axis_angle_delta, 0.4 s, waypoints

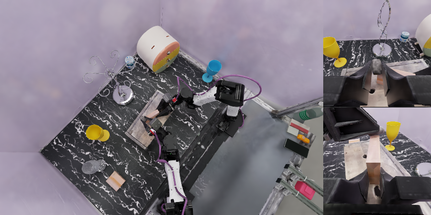R 360 4 169, 32 94 9, 95 -32 0, 21. L 378 72 240, 100 -8 2, -8 -100 3, 22. Camera 207 161 1056, 16 -23 -96, -79 -62 1

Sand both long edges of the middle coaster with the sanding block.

right gripper: 0.0
left position: 0.1 -0.3 0.6; rotation: -0.77 -0.62 0.14 1.2; gripper: 0.0
